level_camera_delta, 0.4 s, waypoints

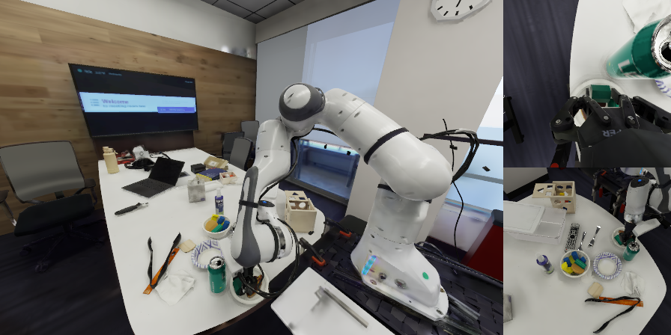R -32 625 449, -24 97 -10, -47 -2 88, 57. Camera 650, 1 34 94, 100 -2 0

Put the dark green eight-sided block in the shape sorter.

R500499500500500499457
